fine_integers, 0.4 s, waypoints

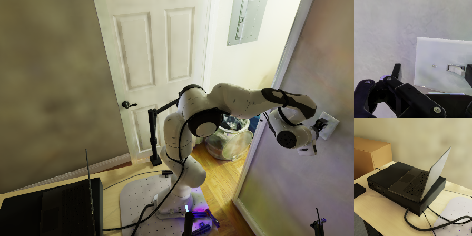R -57 -671 307, 26 -89 -37, 10 -35 93, 84. Camera -550 181 1000, 73 -21 -65, -27 -96 0
-5714,-67106,30654,19345,2748,1837,8380

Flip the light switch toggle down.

-5875,-66715,28986,19338,2855,1795,8359
